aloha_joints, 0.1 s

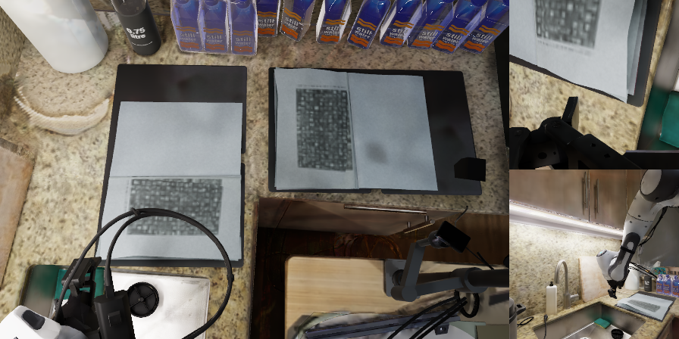R joints -2 6 -24 -134 -53 145 14, 308 481 112, 57 3 -82, -82 -6 -57, 80. Camera 302 212 850, 28 -2 -96, 0 -100 2
[-0.032, 0.101, -0.414, -2.331, -0.922, 2.536, 0.251, 1.00]

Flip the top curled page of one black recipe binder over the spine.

[-0.020, 0.114, -0.440, -2.329, -0.969, 2.563, 0.276, 1.00]
